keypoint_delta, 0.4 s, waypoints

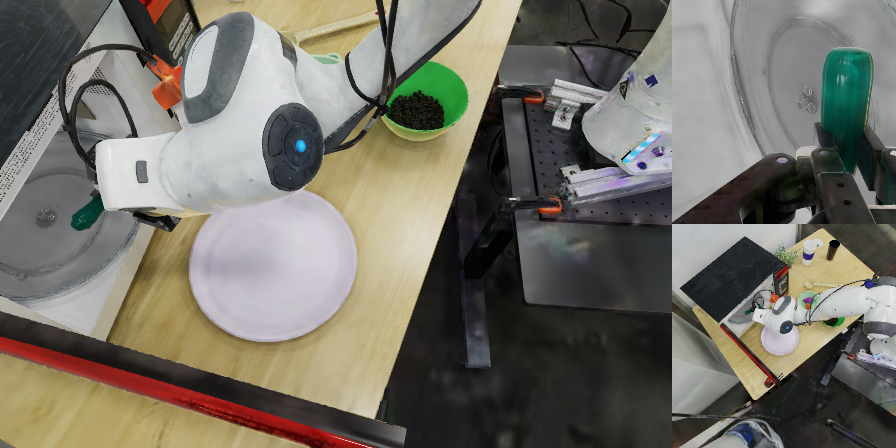R -298 506 299, -77 60 23, 52 79 -34, 19. Camera 637, 0 89 45, 100 0 0

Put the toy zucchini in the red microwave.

R459521501510513494490484507
